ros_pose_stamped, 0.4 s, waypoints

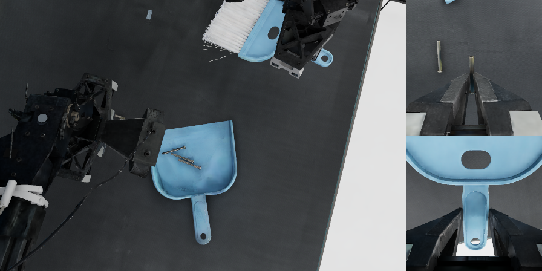R -194 -253 93, -9 2 -100, -24 -97 0, 24. L 84 -31 57, 1 -2 -100, -1 100 -2, 2. Camera -109 8 693, 5 -13 -99, -96 -27 -1
right_pose: {position: {x: -0.1942, y: -0.2531, z: 0.0926}, orientation: {x: -0.992, y: 0.121, z: 0.046, w: 0.005}}
right_gripper: {position: 0.0241}
left_pose: {position: {x: 0.0837, y: -0.0314, z: 0.0572}, orientation: {x: -0.006, y: 1.000, z: -0.012, w: 0.007}}
left_gripper: {position: 0.0019}

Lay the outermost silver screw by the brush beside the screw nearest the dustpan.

right_pose: {position: {x: -0.1942, y: -0.2529, z: 0.0926}, orientation: {x: -0.992, y: 0.121, z: 0.046, w: 0.005}}
right_gripper: {position: 0.0000}
left_pose: {position: {x: 0.0869, y: -0.0257, z: 0.0140}, orientation: {x: -0.004, y: 1.000, z: 0.000, w: 0.003}}
left_gripper: {position: 0.0000}
